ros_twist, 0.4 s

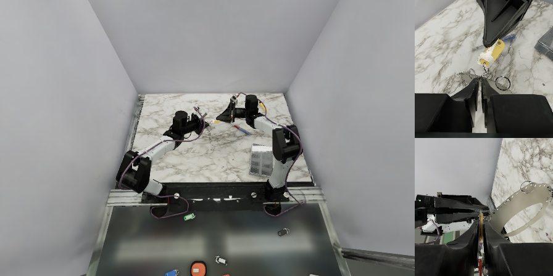R 391 -23 206, 18 97 -16, 14 -18 -97, 3. L 357 45 193, 55 -79 -25, -82 -57 2, 3. Camera -169 50 952, 50 -1 -87, -1 -100 0

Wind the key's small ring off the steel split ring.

right_twist: {linear: {x: 0.000, y: -0.003, z: -0.003}, angular: {x: 0.06, y: -0.04, z: -0.01}}
right_gripper: {position: 0.000}
left_twist: {linear: {x: 0.000, y: 0.001, z: -0.004}, angular: {x: -0.27, y: 0.11, z: 0.01}}
left_gripper: {position: 0.000}
